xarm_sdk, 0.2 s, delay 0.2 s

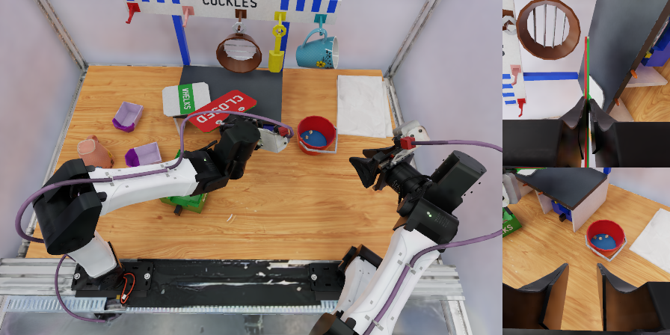R 225 -294 261, 83 51 -21, 53 -85 2, 33. L 362 -8 217, 94 -20 -28, -31 -21 -93, 5. Camera -112 -39 855, 46 -1 -89, 0 -100 2
right.set_servo_cartesian([224.8, -293.6, 261.2, 174.9, -77.8, 36.7])
right.set_gripper_position(331)
left.set_servo_cartesian([361.9, -7.5, 216.8, -106.6, -14.9, -97.3])
left.set_gripper_position(49)

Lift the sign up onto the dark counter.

right.set_servo_cartesian([220.9, -287.2, 260.4, 180.4, -77.9, 32.3])
right.set_gripper_position(338)
left.set_servo_cartesian([386.2, -115.2, 188.1, -93.3, -3.6, -88.4])
left.set_gripper_position(0)
